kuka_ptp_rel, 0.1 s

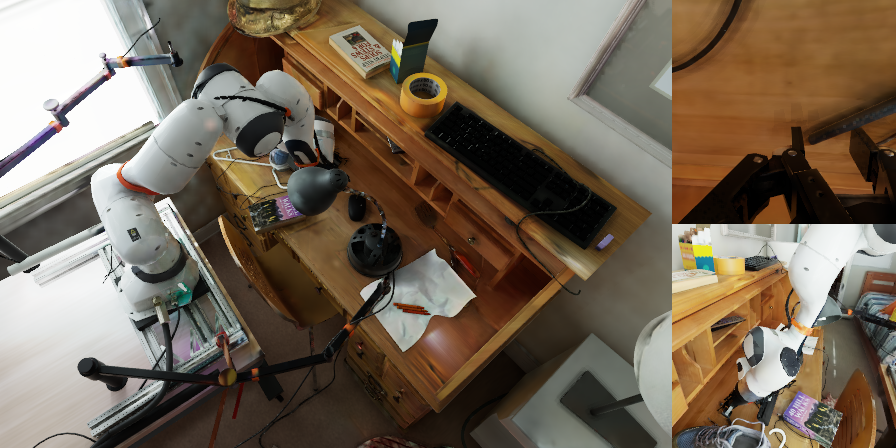R joints -3 51 13 -103 -138 161 131, 656 143 192, 63 -1 -78, -7 99 -7, 40. Camera 85 -674 1446, 28 42 -86, 83 -56 0

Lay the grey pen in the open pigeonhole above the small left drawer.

PTP_REL {A1 -0.05, A2 -0.07, A3 0.05, A4 -0.12, A5 -0.03, A6 -0.05, A7 0.02}
GRIP(40.4)
